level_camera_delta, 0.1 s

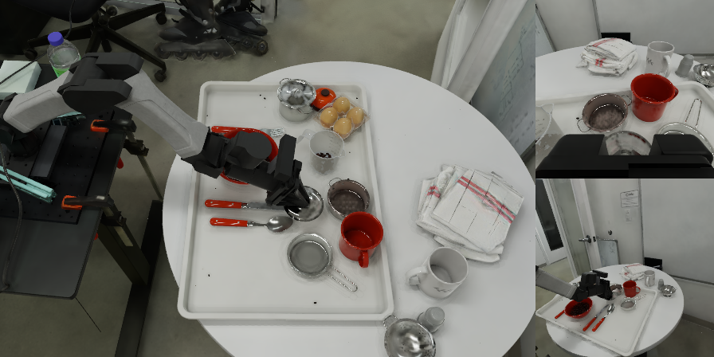R 79 947 518, 90 42 -13, -15 1 -99, 13. Camera 1030, 0 85 52, 100 0 0

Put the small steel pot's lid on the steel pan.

R505473466497508490487
